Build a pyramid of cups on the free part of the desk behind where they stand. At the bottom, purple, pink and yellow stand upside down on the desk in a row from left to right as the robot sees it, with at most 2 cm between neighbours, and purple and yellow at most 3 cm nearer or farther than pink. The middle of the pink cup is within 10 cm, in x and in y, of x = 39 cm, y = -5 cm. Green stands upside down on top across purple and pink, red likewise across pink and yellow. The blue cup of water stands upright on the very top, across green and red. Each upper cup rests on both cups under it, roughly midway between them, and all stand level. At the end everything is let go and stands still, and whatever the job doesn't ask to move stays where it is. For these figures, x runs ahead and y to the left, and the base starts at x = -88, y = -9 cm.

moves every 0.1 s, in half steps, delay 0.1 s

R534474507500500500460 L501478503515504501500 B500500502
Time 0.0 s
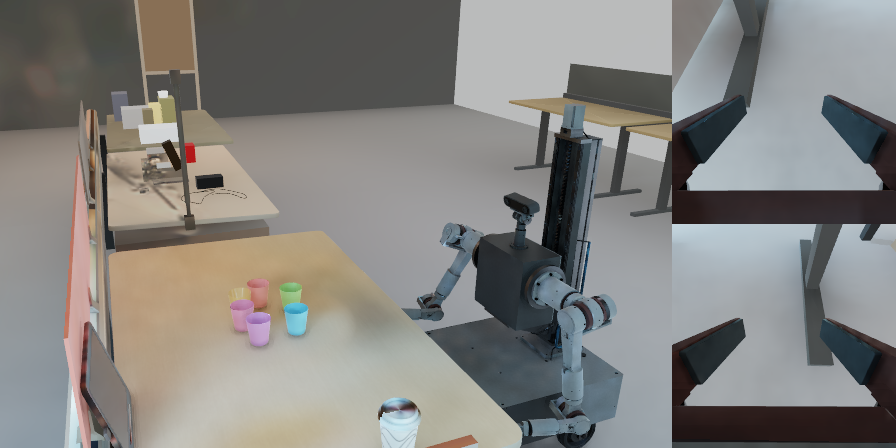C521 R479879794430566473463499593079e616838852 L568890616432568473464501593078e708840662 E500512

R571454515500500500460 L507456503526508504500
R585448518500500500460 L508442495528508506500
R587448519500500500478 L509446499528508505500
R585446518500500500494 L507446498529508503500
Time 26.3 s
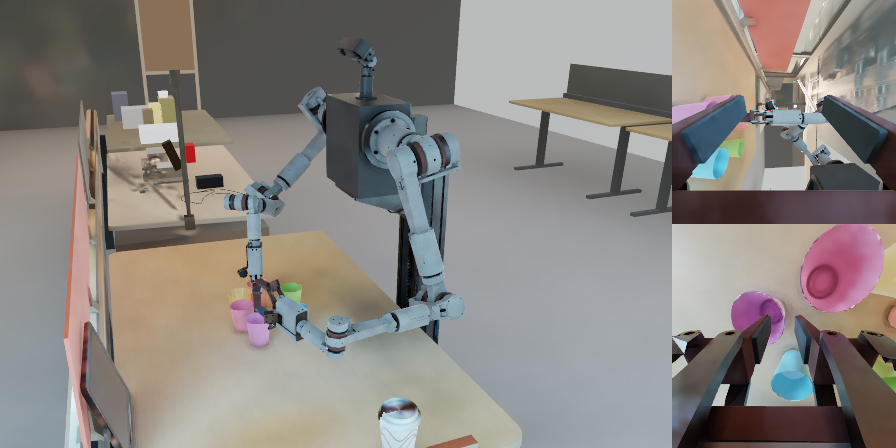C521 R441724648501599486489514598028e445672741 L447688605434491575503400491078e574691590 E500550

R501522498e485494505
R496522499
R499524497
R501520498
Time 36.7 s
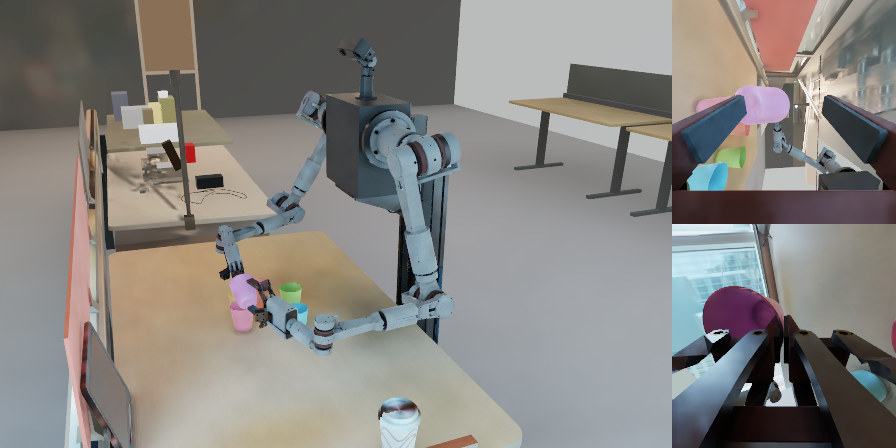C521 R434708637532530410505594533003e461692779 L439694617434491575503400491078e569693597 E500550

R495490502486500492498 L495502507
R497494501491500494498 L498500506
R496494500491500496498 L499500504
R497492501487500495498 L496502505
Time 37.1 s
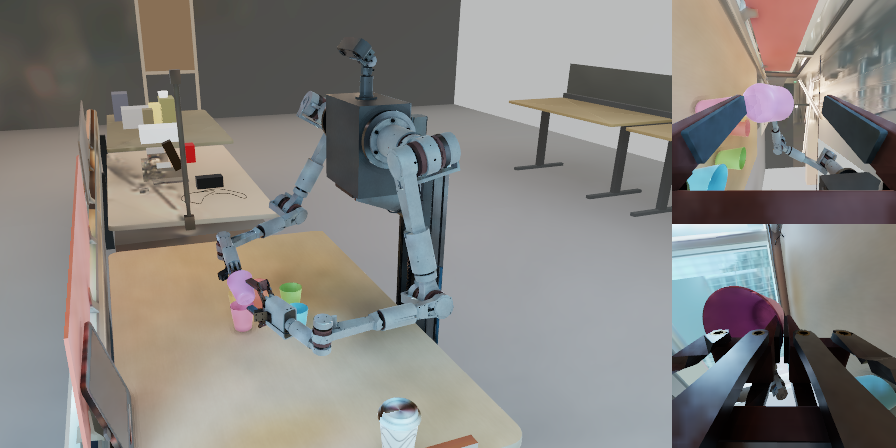C521 R433706637533519407509597523003e463692778 L438694618434491575503400491078e568693598 E500550

R497496501491502494498 L496500505
R497494501490500494498 L498500506
R495492502487500495498 L496502505
R493490502487502495498 L496502505
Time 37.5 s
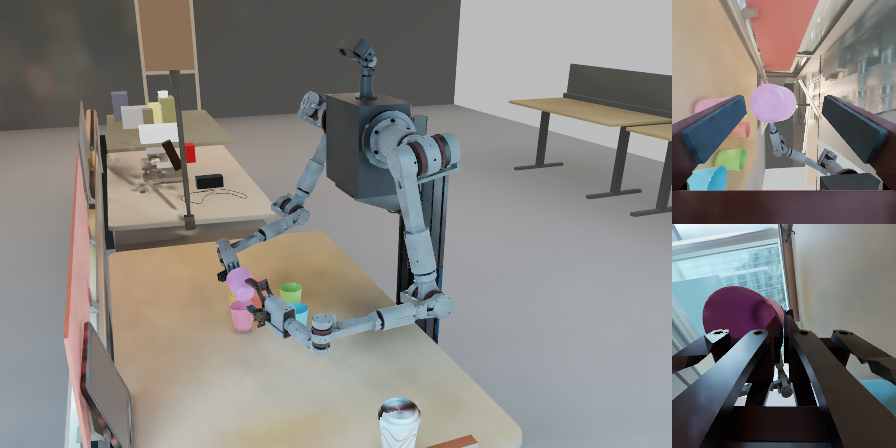C521 R432705637534509406512598514003e465692776 L438695619434491575503400491078e568694598 E500550

R495490502487500495498 L495502507
R495492502485500494498 L495502507
R495492502485500494498 L495500507
R498494499493500495498 L497500503
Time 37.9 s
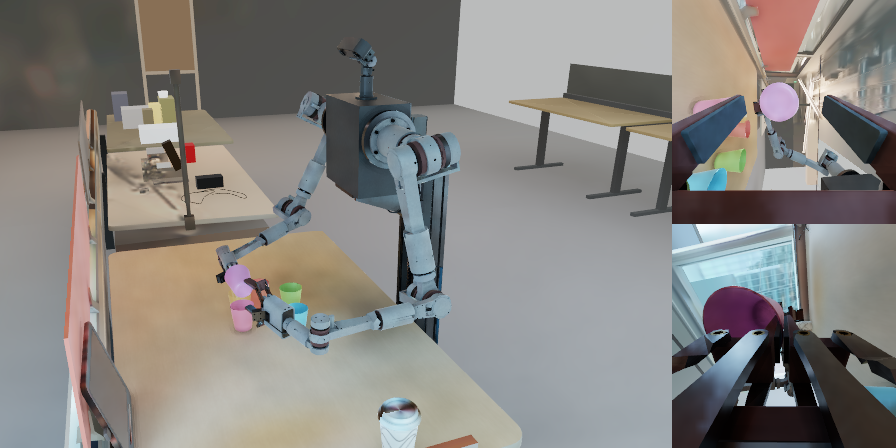C521 R432703638534498406516599503003e467692773 L437695621434491575503400492078e567694599 E500550

hold
hold
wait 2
L496498511
L492500520503502499500
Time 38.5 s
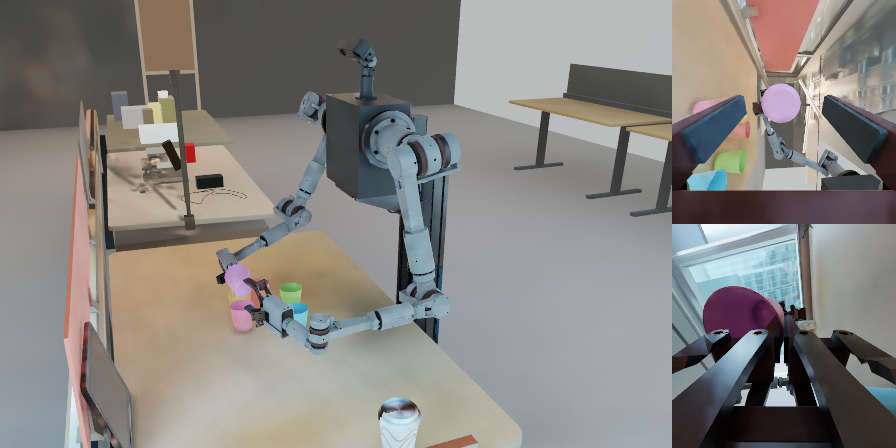C521 R432703638534496406517598502003e467692772 L436696621434492575503400492078e567694599 E500550

L491500524
L491498522
L491498524
L491498524
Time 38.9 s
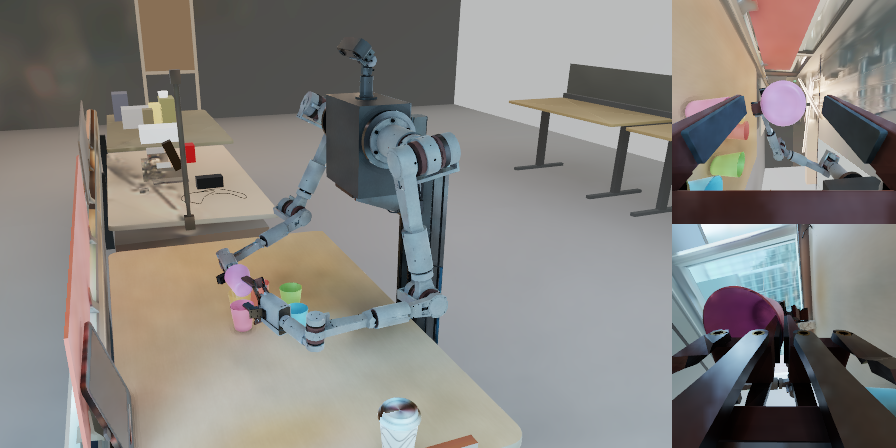C521 R432703638534496406517598502003e467692772 L434696625435491575503400491078e566694601 E500550

L491500522
L491500522
L495498513500500500460
L499498504500500500460
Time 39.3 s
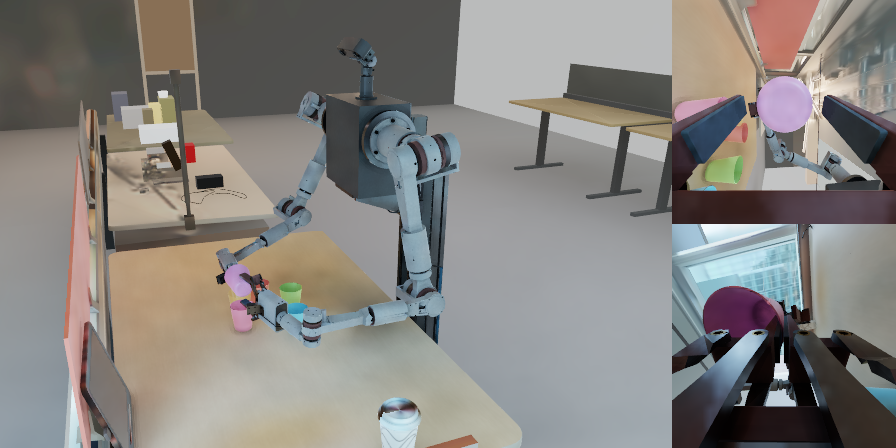C521 R432703638534496406517598502003e467692772 L432696630435491575504400491075e564695604 E500550

L500498500500500500460
L500500500500500500460
R500498500500500500526 L500500500500500500460
R500498500500500500526 L500498500500500500460
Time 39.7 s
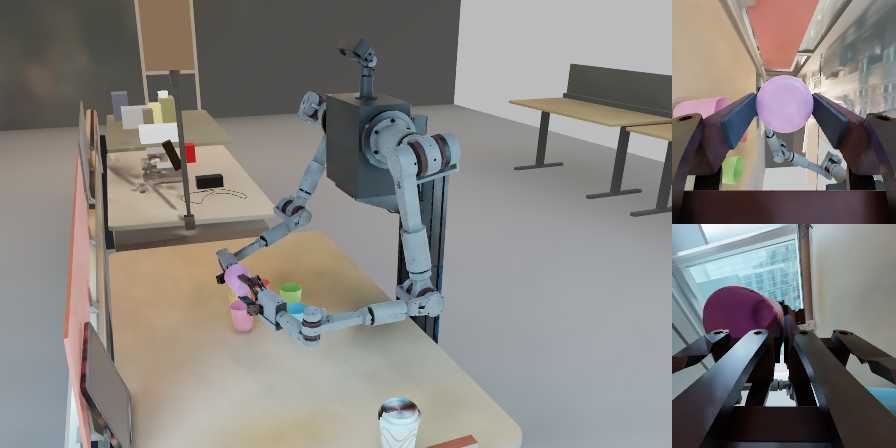C521 R432703638534496406518598502005e467692772 L432696631435491575504400491058e564695604 E500550

R496500511500500500520
R492502520
R491502524
R490500526
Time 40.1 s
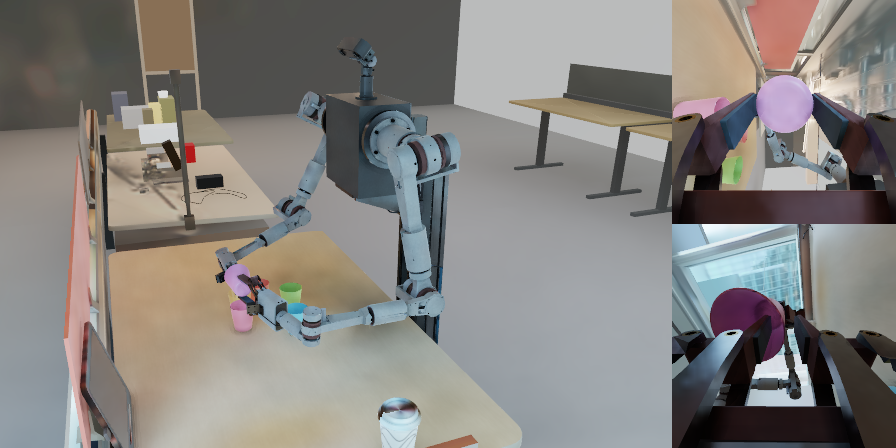C521 R431703640534496406517599502027e467692774 L432696631435491575504400491058e564695604 E500550

R490500526 L496504499494502500490
R490502526 L494508500489504500490
R491502524 L487512501480508501490
R491504524504502500500 L483518500470510501490
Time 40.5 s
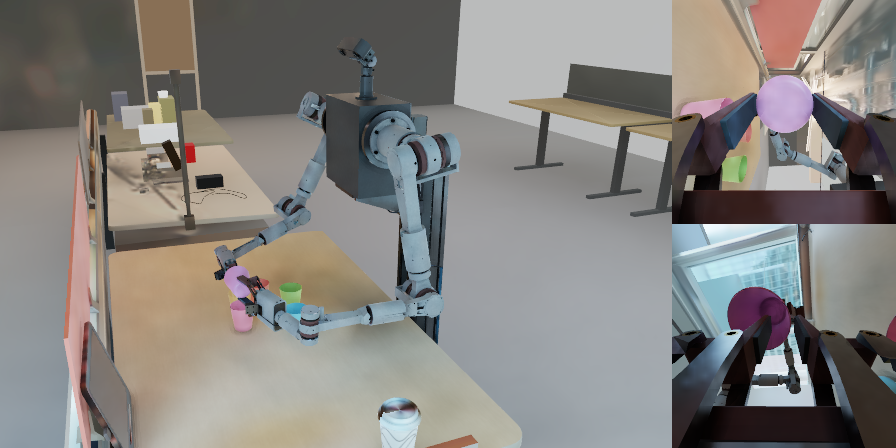C521 R429703646534496406517599502027e467693778 L431697631437495577503400496058e563695602 E500550

R496508522513506499500 L481518499467512502490
R500508517522510500500 L481520499467512502490
R503510514527512502500 L481518499468512500490
R507514516532512502500 L480516501467512502490
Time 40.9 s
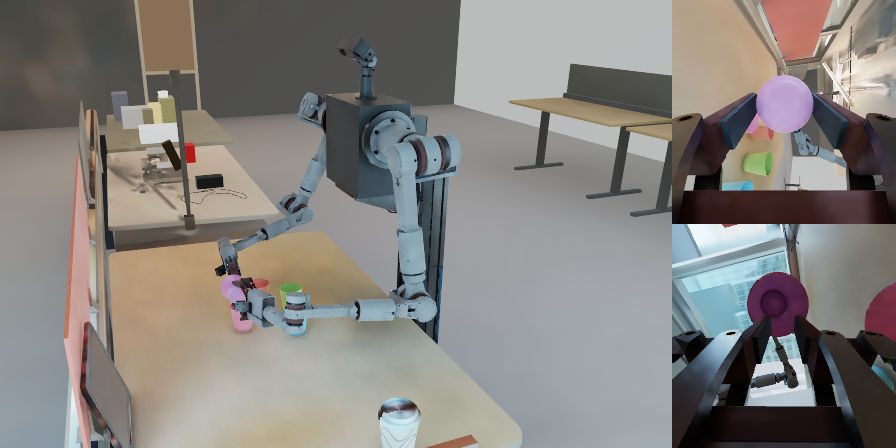C521 R427704649530504405519598510027e469694783 L427701631442512581504402517058e557693594 E500550

R507514516532512500500 L480518501469512503490
R504514517532514502500 L481518499470512501490
R504514517532514502500 L481518499468510500490
R508512514532512502500 L481518499467510502490
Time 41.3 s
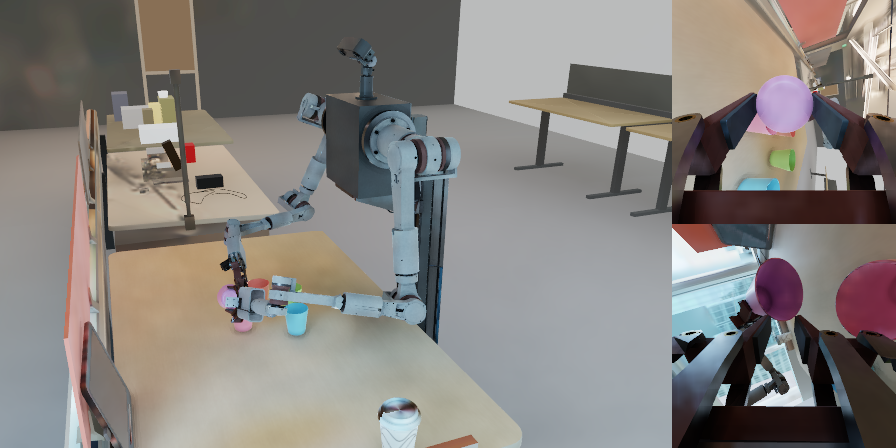C521 R428708653519530407522591534027e469694794 L423707631449533580507410543058e548690585 E500550

R506512513532512502500 L481518499468512500490
R503510514532512502500 L480516501470512501490
R503510514533512502500 L479518498469512503490
R504508512532514502500 L480518501468512500490
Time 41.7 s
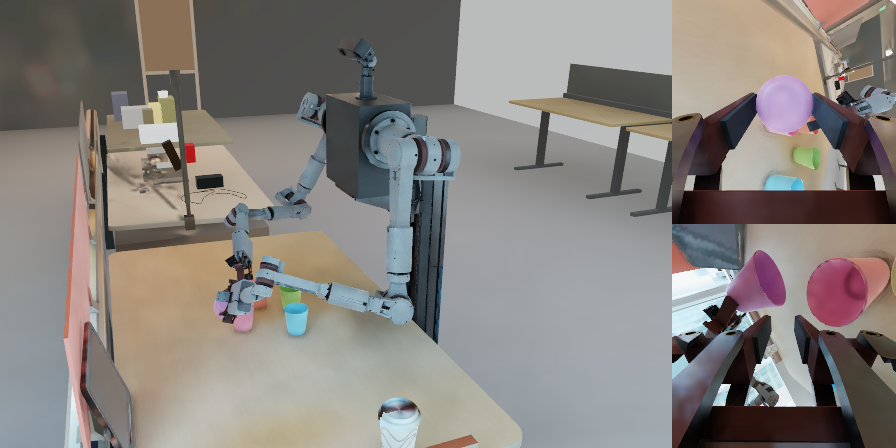C521 R430712656511550414527582551027e466693796 L419710631455550574512421560058e541688580 E500550

R504510512530514499500 L481518499468512500490
R505510510532512500500 L480516501469512503490
R503506510530512501500 L480516501470512501490
R503504508527512502500 L480516501470512501490
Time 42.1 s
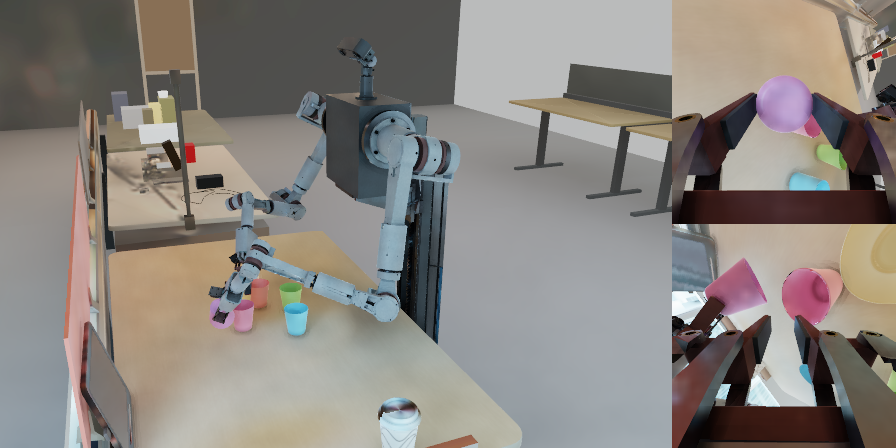C521 R430716660503571429533566568027e461692790 L415715630460566564519438576058e532684577 E500550

R503506508525510501500 L481514499471510502490
R504504506523508501500 L485512500474508501490
R502504505522508500500 L487512501478508502490
R503504503519508501500 L486510503480508501490
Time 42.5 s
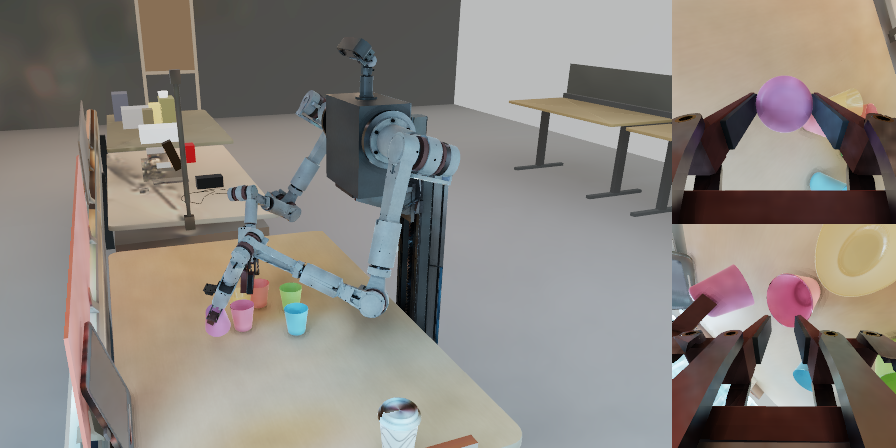C521 R431718662498585447540550577027e457690779 L412719629465580549525457587058e522681576 E500550

R502504505517508500500 L487510501481508499490
R502504505517506500500 L487508501482508502490
R502504505515506500500 L491508501484506502490
R504502501513506501500 L493508502485506500490
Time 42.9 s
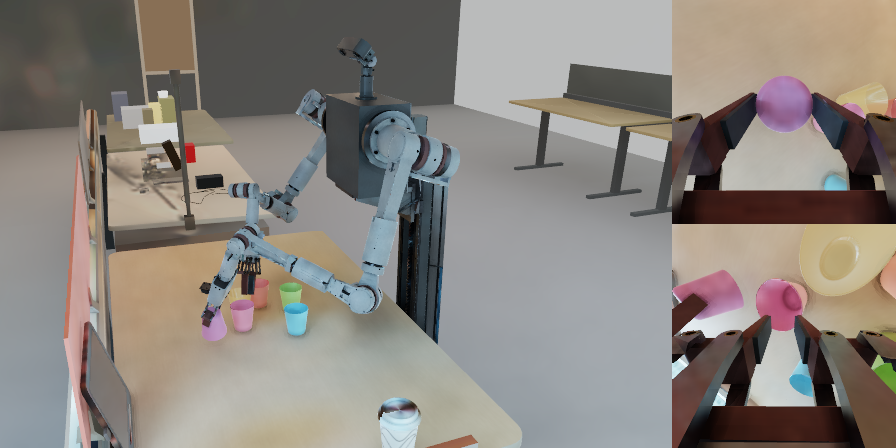C521 R432719664495591459544539581027e454688771 L409721629467585540530470590058e517679577 E500550

R501502503513504501500 L492506499487504499490
R501502503511504500500 L492506499489504500490
R501502503511506500500 L493506502489504500490
R502504505511504500500 L493506502489504500490
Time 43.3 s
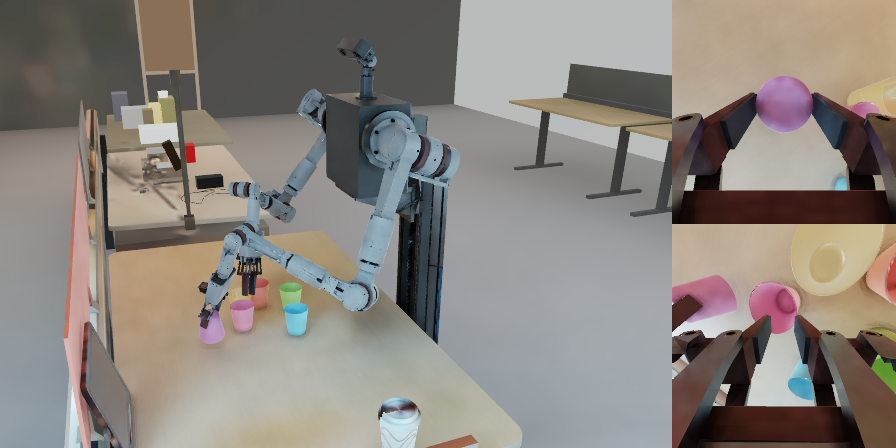C521 R432720665494594468548531582027e453686765 L408723629468589532533479592058e513677578 E500550

R503502503511504500500 L493504502491504501490
R501502503511504500500 L496504500491504501490
R501502503511504500500 L496504500491502501490
R500504504511506500500 L496504500492502499490
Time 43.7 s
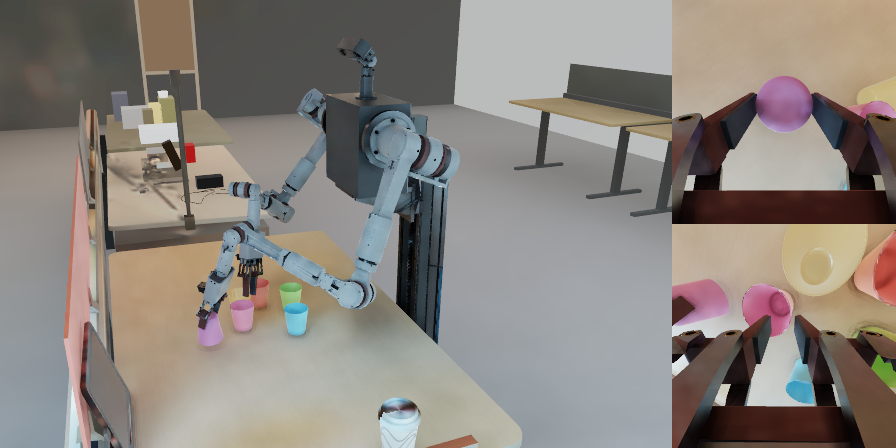C521 R432721666493597476550524583027e452684761 L406725629468591527536485592058e511676579 E500550

R503504503511504500500 L496504500492504499490
R503502503511504500500 L494502500493504502490
R501502503511504500500 L494504500493502502490
R501502503511504500500 L496504499491502501490
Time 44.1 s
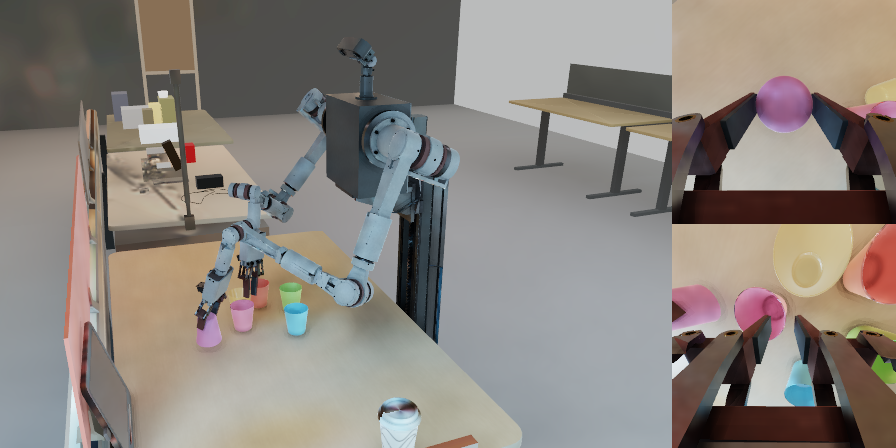C521 R433722667492599485553517583027e451683756 L405726629469592522537491592058e508676580 E500550

R501500503506502500500 L496504500492504499490
Re484494502 L496504500492504499490
Re483494506 L494504500491502501490
L496504500493502502490
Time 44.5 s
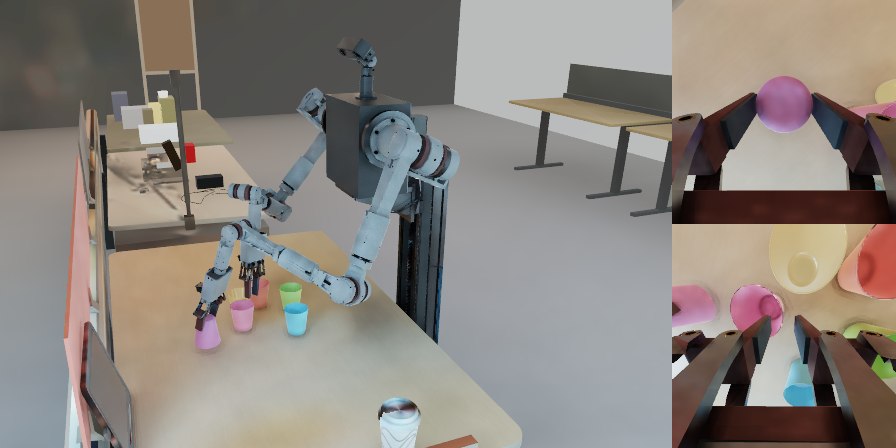C521 R434722667493599488554514583027e450681754 L404727629469594517539496592058e506675581 E500550

hold
hold
hold
hold
hold
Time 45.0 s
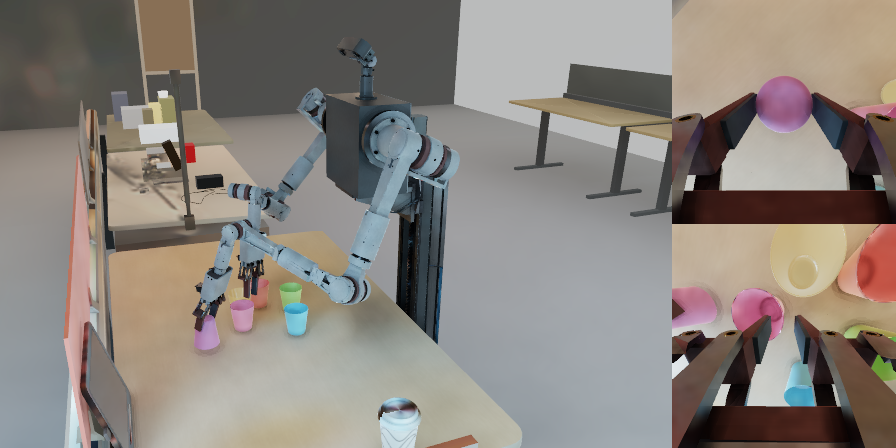C521 R433722668492599489554514583027e449681754 L404727629469594515540499592058e506675581 E500550

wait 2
R498510499
R497520497
R496522499
R496524499
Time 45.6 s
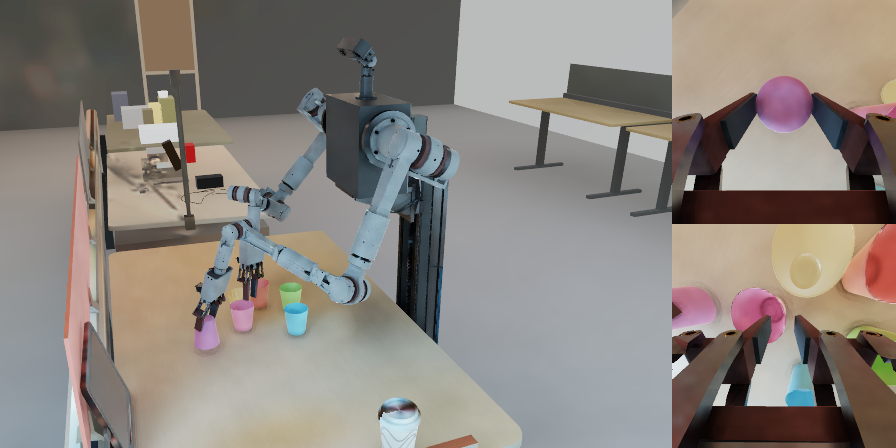C521 R433725667492599488555514583027e449681755 L404727629469594515540499592058e506675581 E500550

R496524499
R498524499
R498524499
R498526499e492500510
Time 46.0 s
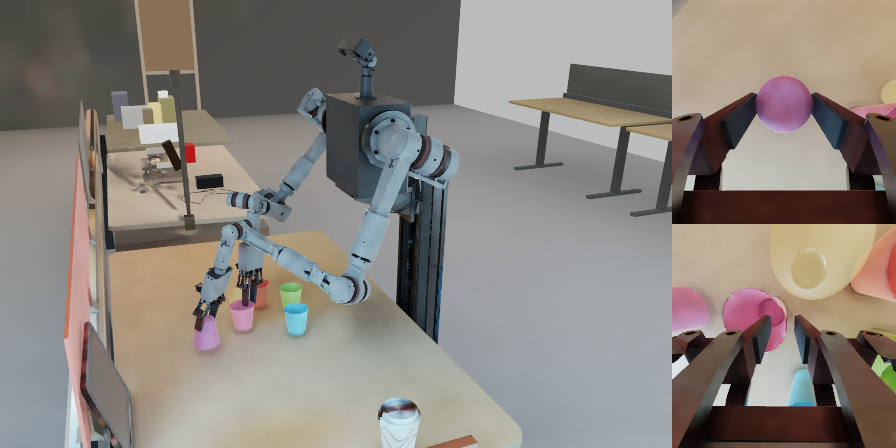C521 R432729666492599488555514583027e450682756 L404727629469594515540499592058e506675581 E500550

R496524499e490498509
R496520500
R498510499500502500472
R500502500501502498472
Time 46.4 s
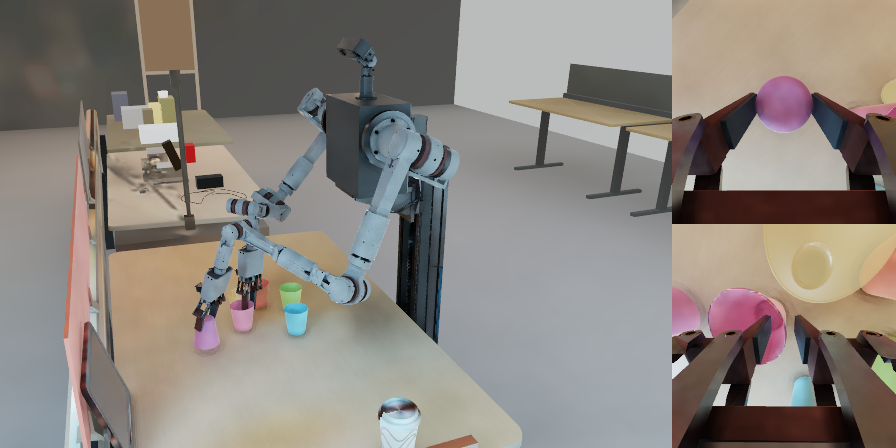C521 R431734666492599488555514583022e449682757 L404727629469594515540499592058e506675581 E500550

R500500500501500498484 L498508499
L497518497
L500520496
L501518498
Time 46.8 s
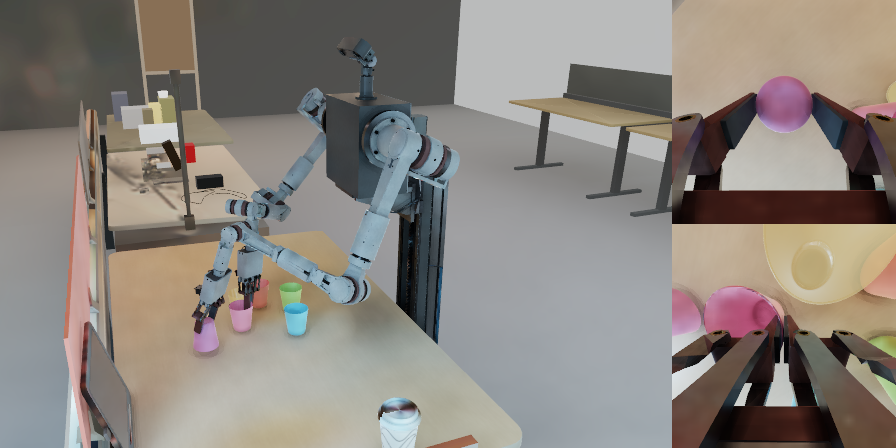C521 R431735666492599489555514582003e449682757 L404729628469594514540499592058e506675581 E500550

R500492500e488494504 L500510500500500500516
R500484500e484492502 L502502501500500500516
R497478501 L500500500500500500514
R500476500 L500500500501500498505
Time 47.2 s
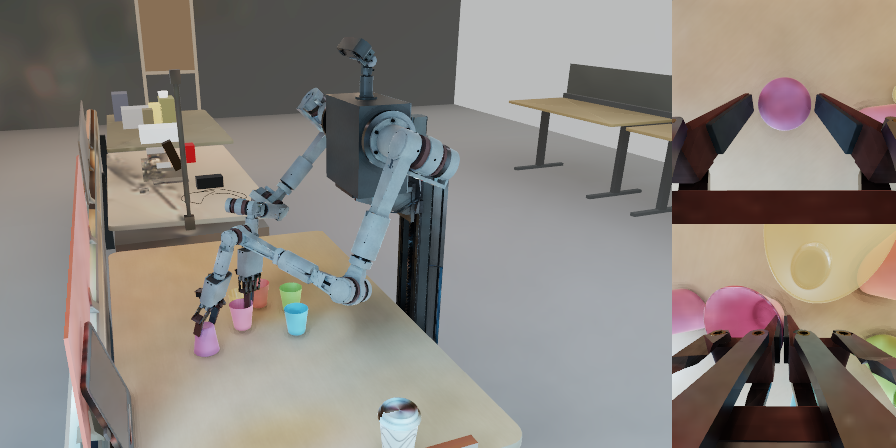C521 R431734666493599489555513582003e448681757 L404731628469594514540499592067e506675582 E500550

R500458500 L500480500
R498438499 L500460500
R497444497 L497456501
R498458495 L497458501
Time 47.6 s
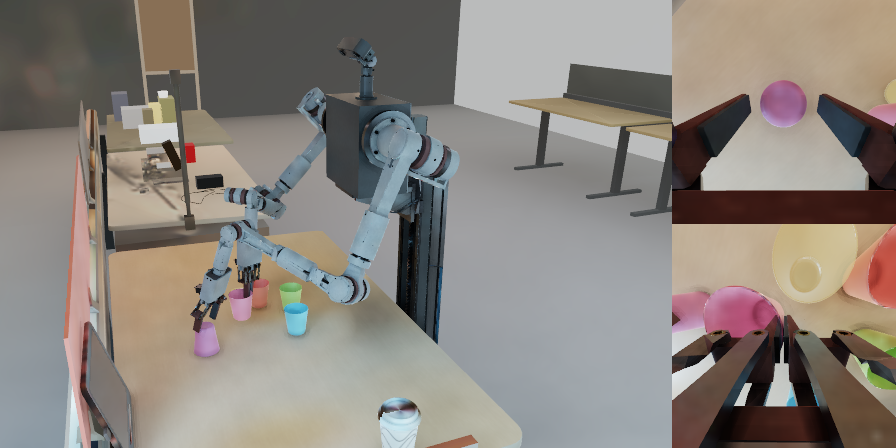C521 R431724667493599490555513582003e445679755 L404727628470594514540499591071e505674582 E500550

R499480497 L500476500
R499494497 L500492500
hold
Re491496505
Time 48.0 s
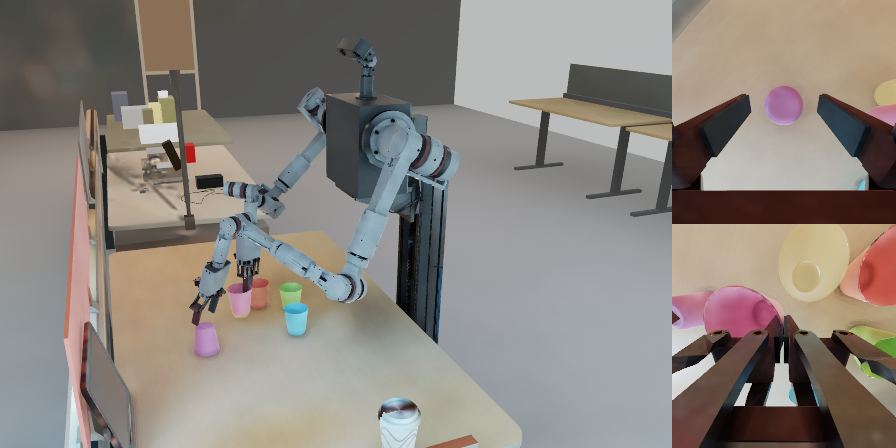C521 R431720667493599489555513582003e444678753 L403722628469594514541499591071e504673581 E500550

L501498503506498500500
Re502502501 L504494506515496500500
L507490509524492499500
L509488510530488499500
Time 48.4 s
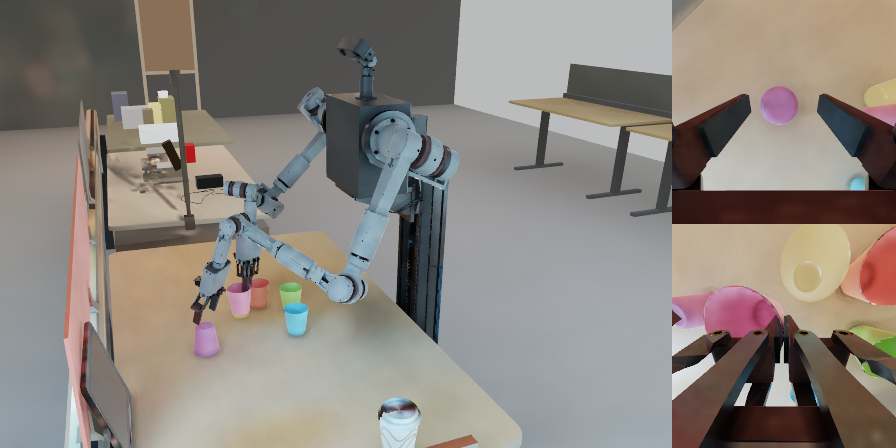C521 R430720666492599489555513582003e443678754 L404721630469593521538492592071e506674581 E500550

R497496501493500497498 L512488509532486500500
R494494500484500496498 L512488509535486499500
R491494501476500491498 L511488511535488499500
R489492500470500488498 L509488510535488499500
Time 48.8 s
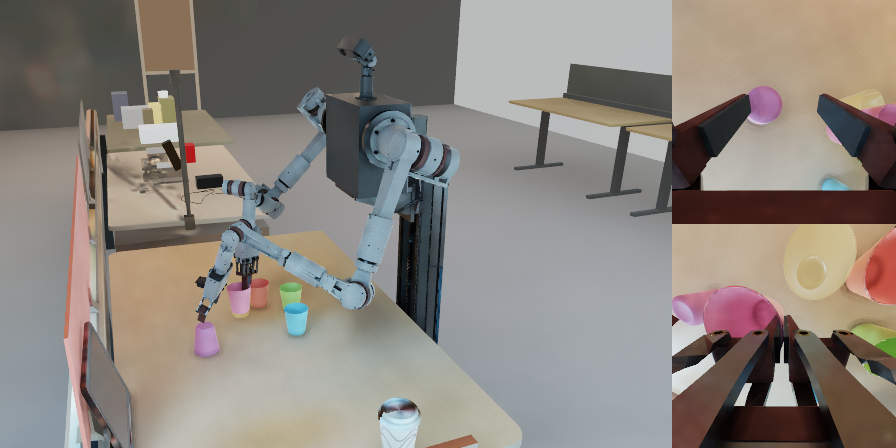C521 R430719665495598480555519581003e444680758 L406718633467585541529468590071e513678581 E500550

R484492502468502488498 L511488511535488499500
R486492503466500487498 L512490509535488499500
R486492503467500485498 L512488509535486499500
R488494504469502486498 L509488510532486500500
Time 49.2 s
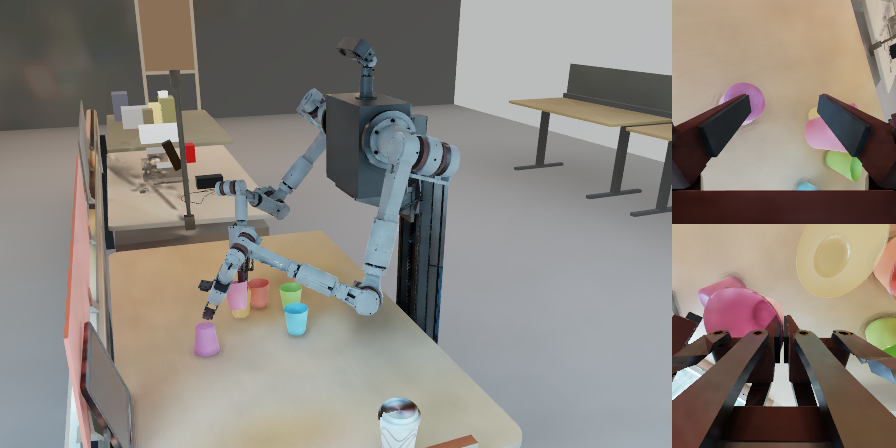C521 R428716664505590457557533575003e448685772 L408716635463572559521445581071e521683582 E500550

R485494505468502488498 L509488510532488500500
R488494504468502488498 L511488511535488499500
R486492503469502486498 L511488511535488499500
R486492503469500486498 L511490511535488499500
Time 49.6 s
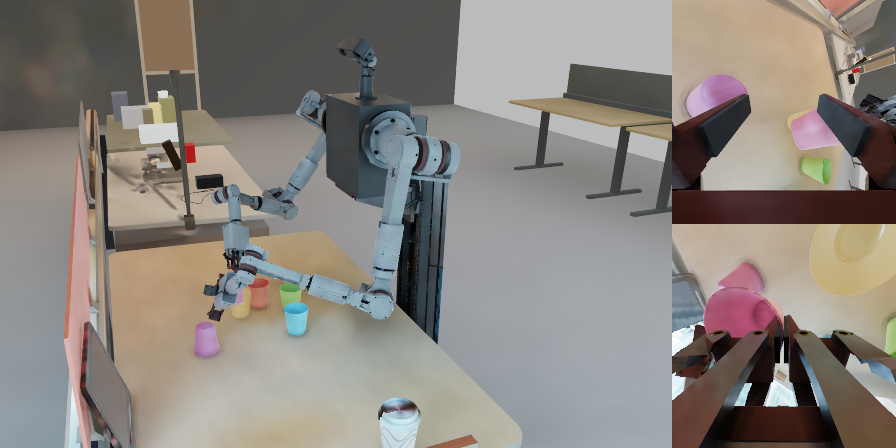C521 R426714664513575436561545565003e455690784 L410712638457555571514426566071e530687586 E500550

R486492503466500487498 L509488510535488499500
R486494503467502485498 L511488511535488499500
R486496503469502486498 L511488511535488499500
R487492501467500485498 L511488511535486499500
